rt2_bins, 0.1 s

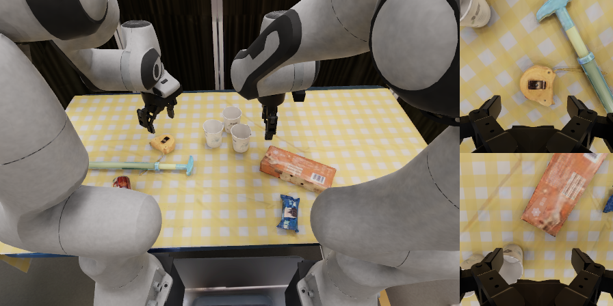R 404 -85 162, 0 0 -100, -100 -6 0, 85. L 463 257 112, -1 0 -100, -85 53 1, 83. Camera -196 -2 739, 65 3 -76, 4 -100 -1

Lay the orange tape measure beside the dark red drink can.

0 128 128 128 128 128 128 0 128 129 128 128 127 128 6
